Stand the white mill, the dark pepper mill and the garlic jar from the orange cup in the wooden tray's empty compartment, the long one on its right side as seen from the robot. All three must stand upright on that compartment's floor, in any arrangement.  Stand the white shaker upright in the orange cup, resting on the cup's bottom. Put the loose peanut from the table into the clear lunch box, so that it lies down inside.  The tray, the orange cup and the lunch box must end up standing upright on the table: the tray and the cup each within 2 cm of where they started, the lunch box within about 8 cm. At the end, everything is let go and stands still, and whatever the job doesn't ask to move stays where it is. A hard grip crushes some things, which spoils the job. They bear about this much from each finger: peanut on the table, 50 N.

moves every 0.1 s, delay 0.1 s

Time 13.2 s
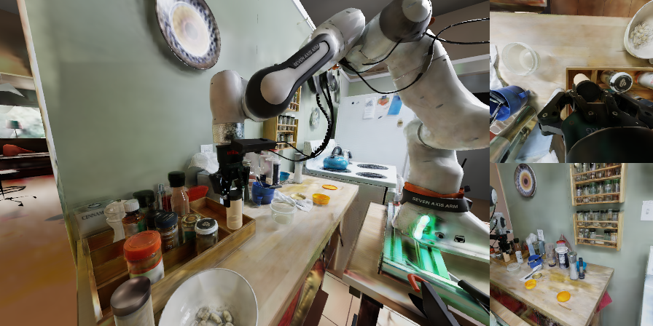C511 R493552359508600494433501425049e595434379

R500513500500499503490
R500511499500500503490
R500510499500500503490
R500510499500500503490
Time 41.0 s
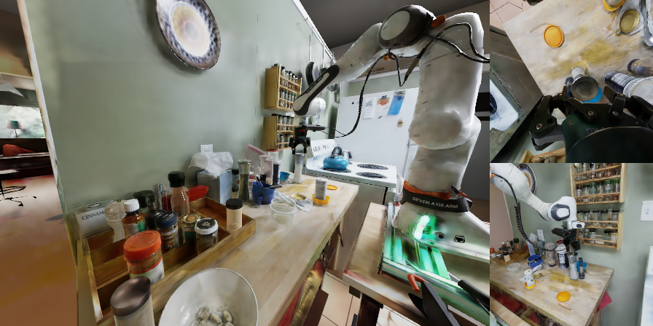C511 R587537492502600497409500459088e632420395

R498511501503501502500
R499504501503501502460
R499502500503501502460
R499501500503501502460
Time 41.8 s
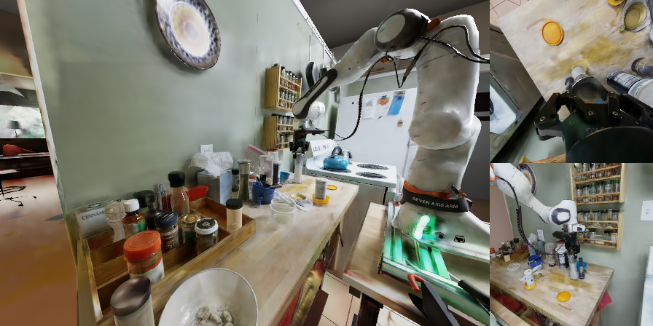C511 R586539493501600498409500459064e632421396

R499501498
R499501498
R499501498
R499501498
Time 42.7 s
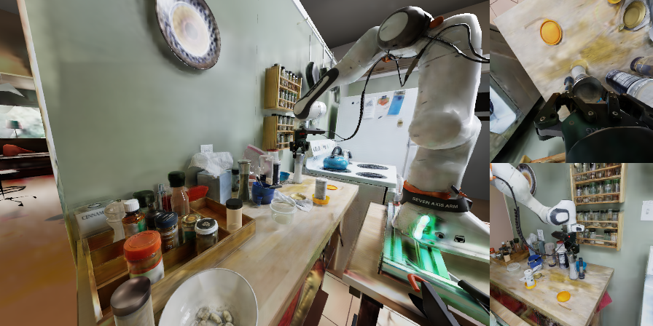C511 R584538491500600499408499460064e632420394

R471458460
R473459458
R475462459500499499490
R476465460
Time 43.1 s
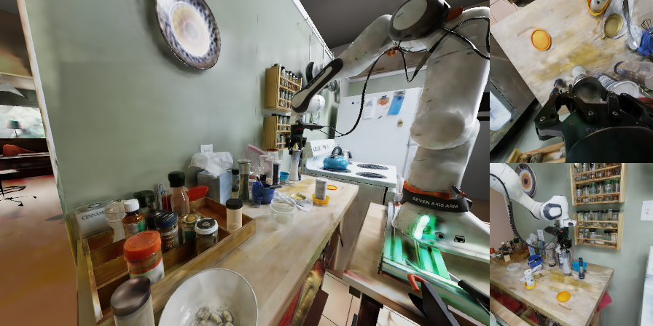C511 R574531480499600499409499459064e634417387

R476467460500498499490
R484473471
R484473472500497499490
R483472470500496499490
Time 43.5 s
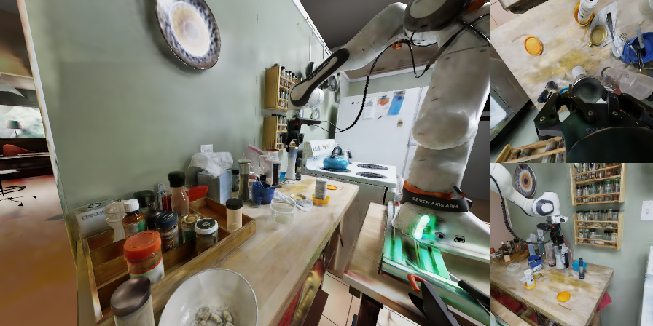C511 R567526470499600500410499457064e635416381

R478470466499495499490
R483473472499496499490
R481472471500495499490
R481472470500494499490
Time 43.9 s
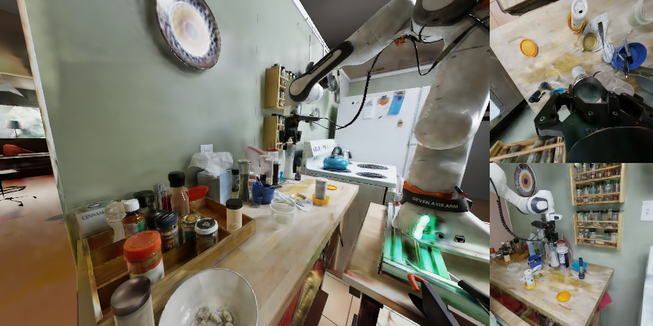C511 R561523463499600499412499452064e636415378

R477470465500493499490
R483473472500495499490
R482472471500495499490
R481471470499494499490
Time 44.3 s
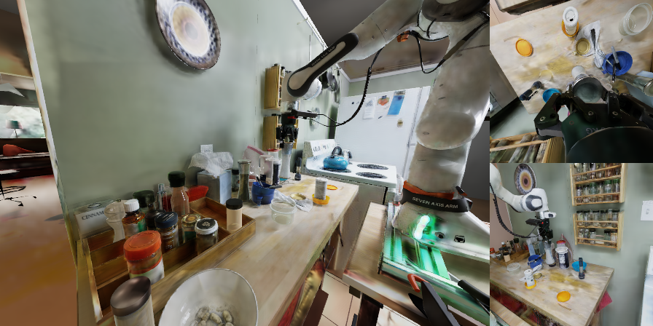C511 R554519453500600500416500446064e637415374

R478469465499492499490
R482472473499494499490
R480471472500493500490
R478470471500492500490
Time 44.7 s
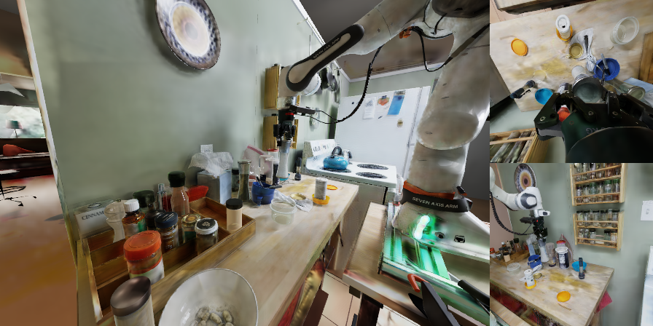C511 R549516445500600500420500440064e638415372

R474469467499491499490
R480472474499492499490
R477474473499492499490
R475476472499491499490
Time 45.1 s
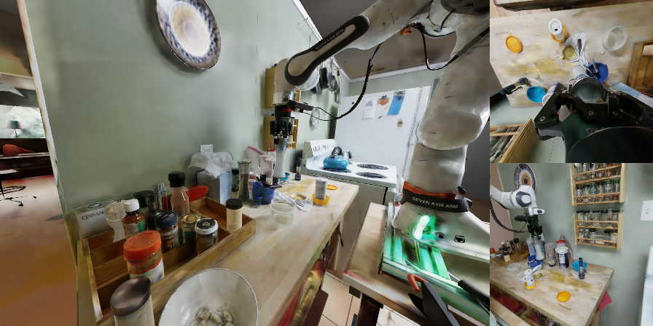C511 R542513436500600500425500434064e638415370

R471477467499489499490
R476479474499491499490
R472481475499491499490
R469484476499490499490
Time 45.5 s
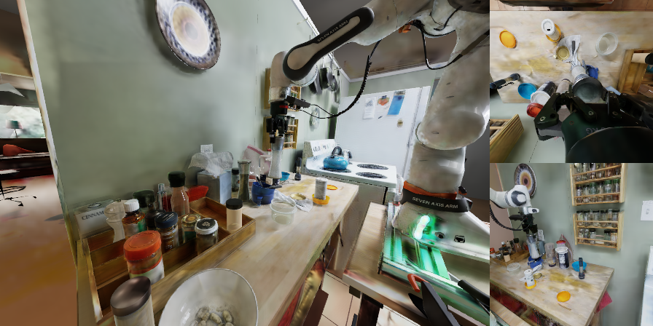C511 R536512427500600500431500427064e637415369

R463486473499489499490
R468486479499491499490
R466488480499490499490
R463489482499490499490
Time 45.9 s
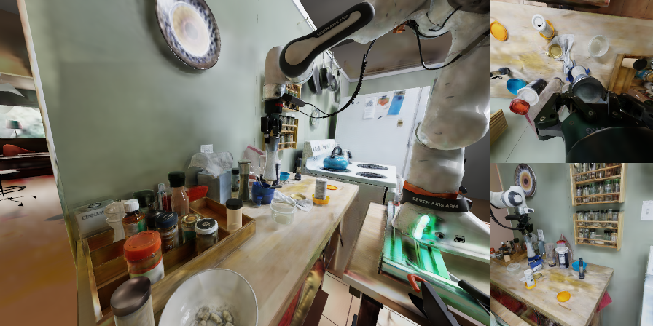C511 R527512417499600500439499421064e634415370

R458489480500489498490
R464489486500491498490
R462490487501490498490
R461491489501490498490
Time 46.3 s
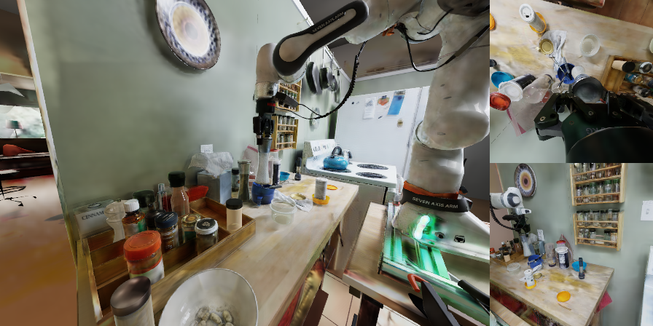C511 R518513410499600498445498417064e630416372

R457491487502489498490
R464490491502491498490
R461491490502491498490
R459492490502492498490
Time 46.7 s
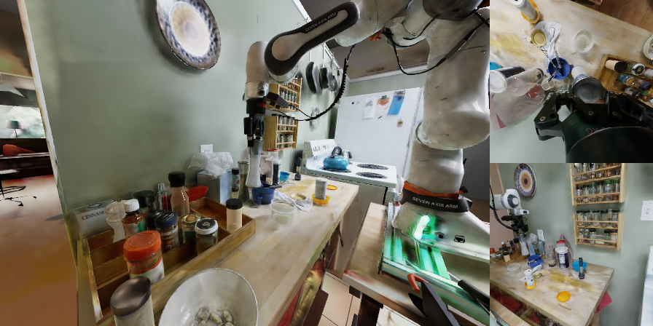C511 R508515403498600498454497411064e622418376

R455493488502491497490
R463492492502493497490
R461493492502494497490
R458494492502495498490
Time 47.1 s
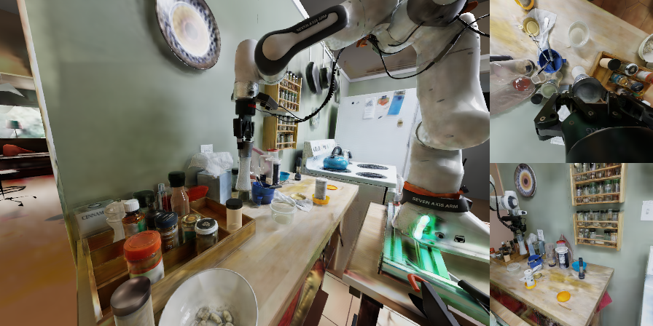C511 R498516397499600497461497408064e614422380

R454494490503495498490
R461493493503496498490
R460495492503497497490
R458496493503498497490
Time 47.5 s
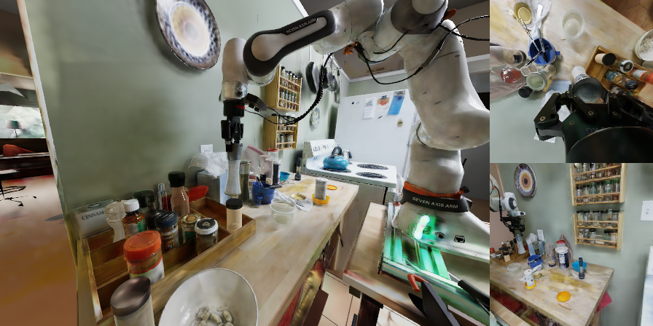C511 R488518392499600497467497406064e606427383

R453497491503499498490
R461496495503500498490
R462498496503501498490
R466497498503501498490
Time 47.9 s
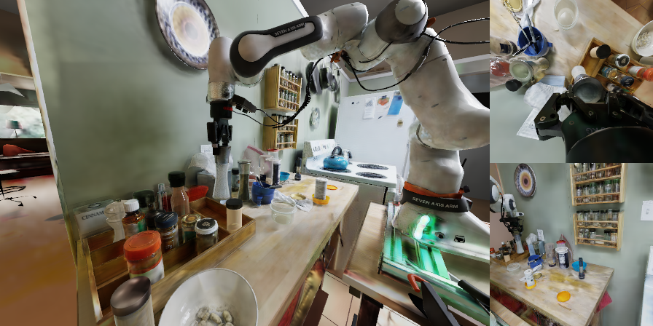C511 R478521387499600497469497405064e597433384

R468496500503501498490
R471496501503501498490
R476495503504502498490
R480495505504502498490
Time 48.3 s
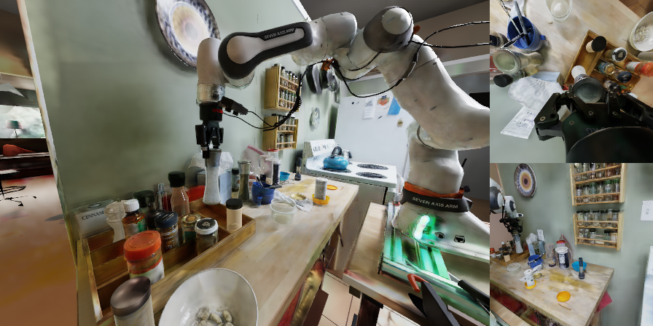C511 R470522383499600496469496405064e591438385

R483495507504502498490
R486495508504502498490
R487495508505502498490
R488495508505502498490
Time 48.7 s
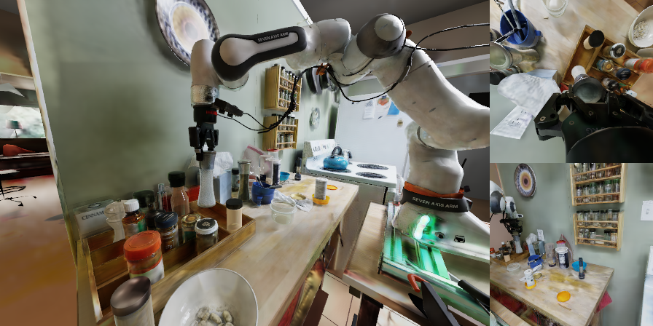C511 R467524382499600495469495405064e587442385

R489496507505501498490
R490495508505501498490
R493493510505501498490
R495491511505502498490
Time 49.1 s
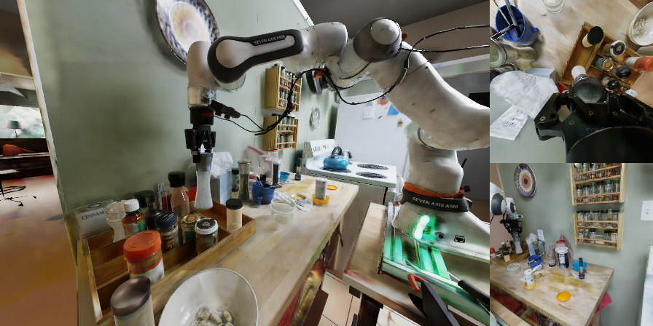C511 R464526381499600495469495405064e585444384

R496490512505502498490
R497490512505502498490
R498490511505502498490
R497491509504501499490
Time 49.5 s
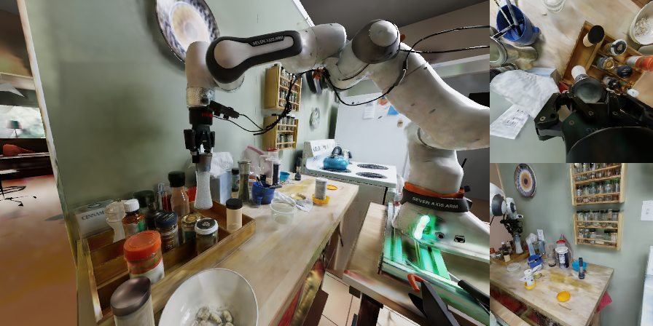C511 R464525382500600497468497405064e584445384

R497492506
R497494504
R498496503
hold
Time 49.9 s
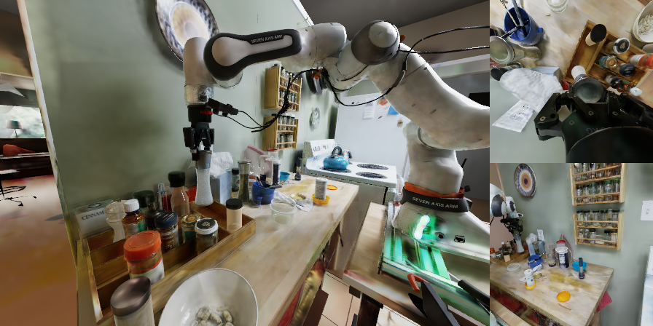C511 R464523384501600499468500405064e584446383

hold
hold
hold
hold
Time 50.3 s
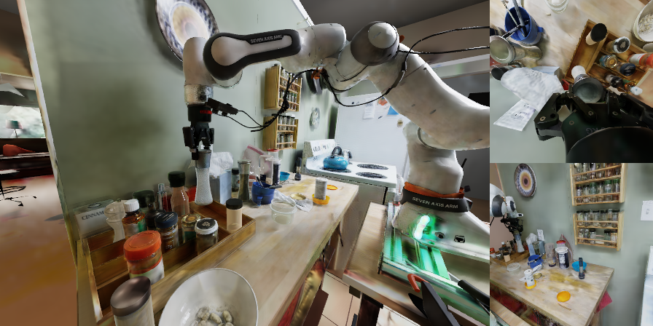C511 R463523384501600499467500405064e583447383

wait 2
R501503500
R500506500
R500509501
R499511501
R499509501
R498509501
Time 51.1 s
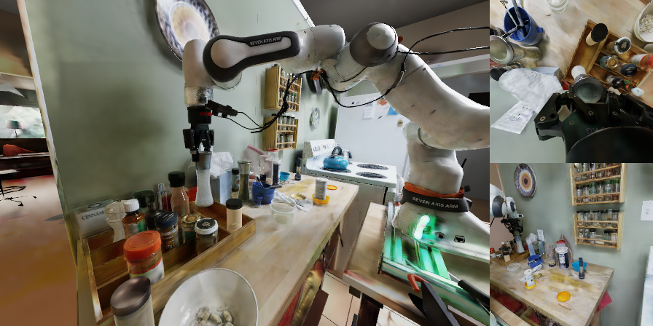C511 R464525384502600499467500405064e583447384

R498510501
R498511501
R497512501
R498513501
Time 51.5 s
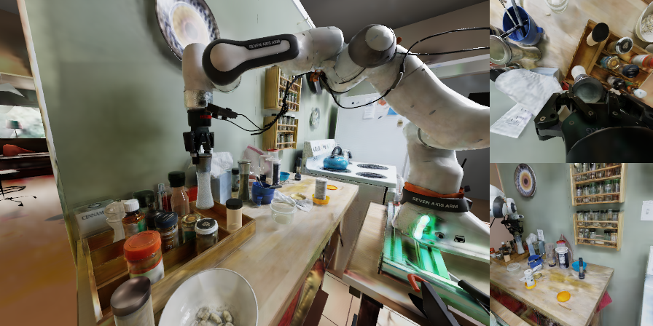C511 R464527384502600499468500405064e582448384

R498512501
R498512501
R499512501
R499512501
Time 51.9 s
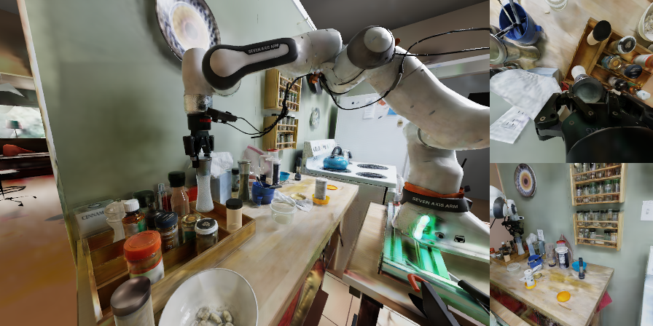C511 R463530384502600499468500405064e582449384

R499513501
R499513501
R499513501
R499510501
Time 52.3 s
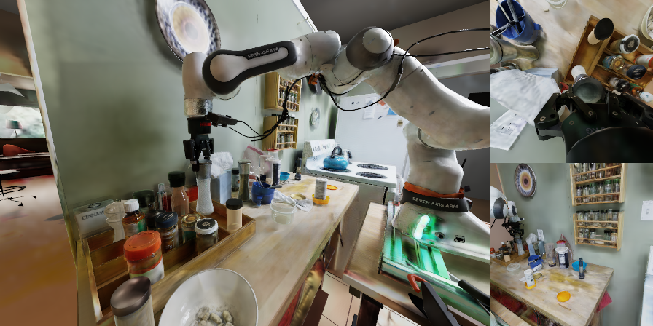C511 R463533384502600499468500405064e582449384

R499510501
R499510501
R499511501
R500511501
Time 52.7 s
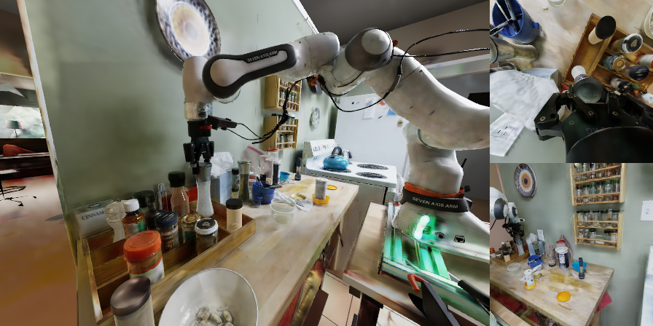C511 R463535384502600499468500405064e581450384

R500512501
R500512501
R500512501
R500514501
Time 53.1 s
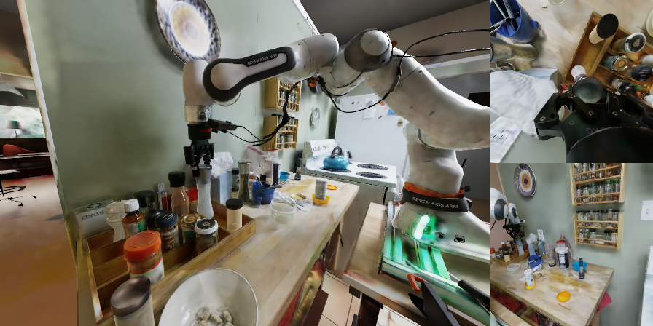C511 R463537384502600499468500405064e581450384

R500516501
R500519500
R500522500
R500500500500500500490
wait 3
R500500500500500500524
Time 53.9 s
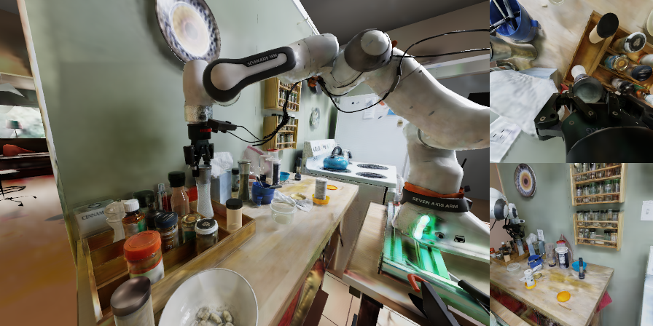C511 R463537384502600499468500405064e581450384

R500500500500500500524
R500500500500500500524
R501502500500500500516
R503504500500500499507
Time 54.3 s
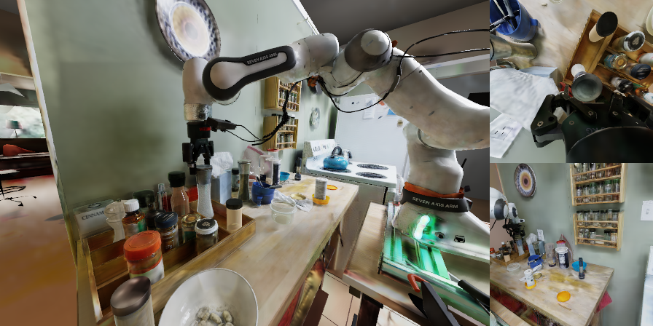C511 R462536384501600499468500405088e581450384

R504505500
R503505500
R503504499
R502504499
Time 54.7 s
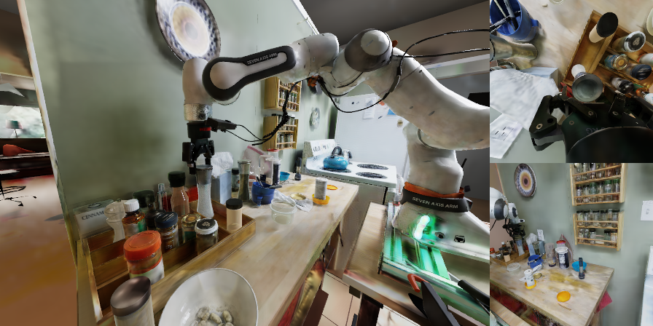C511 R463536385502600500468500405088e581450384

R501503499
hold
hold
R500491500
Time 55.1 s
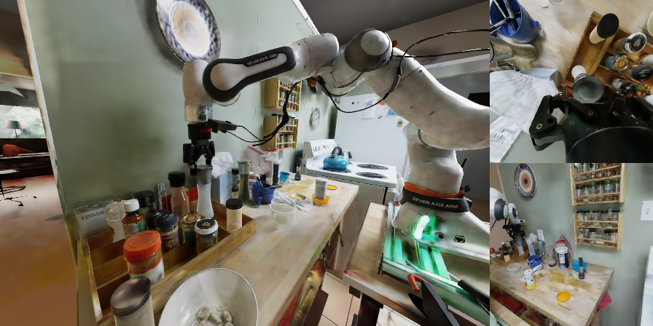C511 R463537384502600500468500405088e581450384

R500482501
R507468508
R515456515
R525459525
R532467531
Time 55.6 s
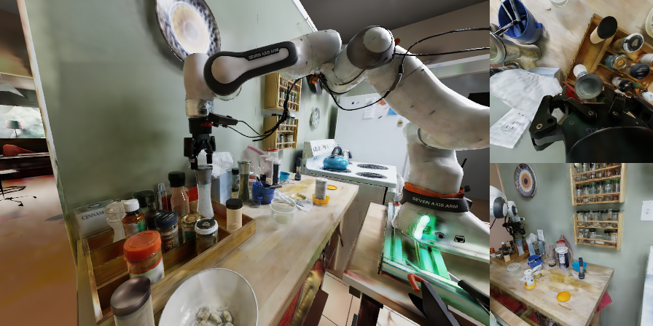C511 R464529388501600501467502406088e584447385

R539478534
R533488523
R533494522
R533497521498498501500
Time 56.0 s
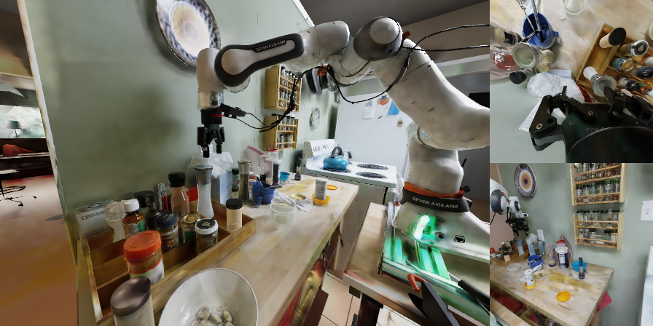C511 R473524399503600501466502406088e590440387

R534499525498498502500
R528498521498498502500
R530498523498499503500
R530499524498499503500
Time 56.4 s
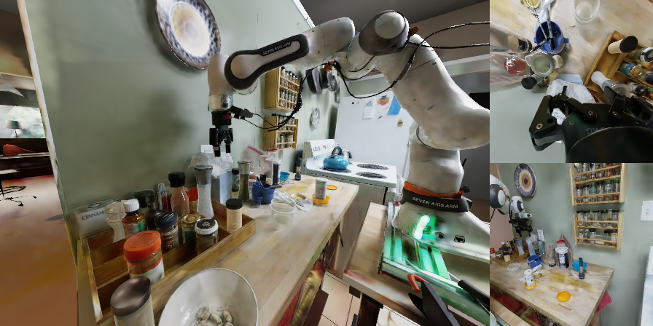C511 R480525407504600501467502406088e596436389

R533500528498499503500
R528499522498498503500
R526499521499498503500
R523499518499498503500
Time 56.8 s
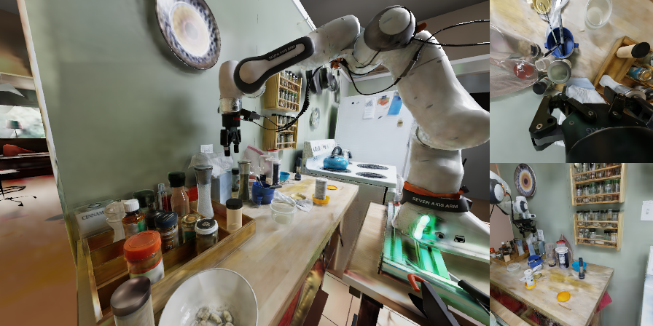C511 R489526417503600500466502406088e602431390

R521500516499498503500
R519499514498498503500
R515499510498498503500
R511499507499498503500
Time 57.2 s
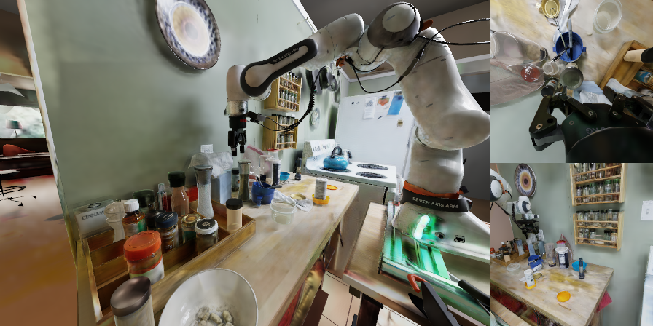C511 R495527422504600500466502406088e605429391

R508499505499498503500
R507499503499498503500
R506499503499499503500
R506499504498499504500
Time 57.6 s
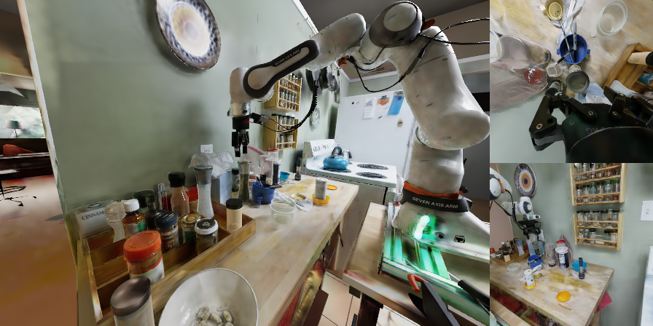C511 R498528425504600501466502406088e607428391

R505499504498498504500
R504499503498498503500
R503497501499498503500
R500496498499498503500
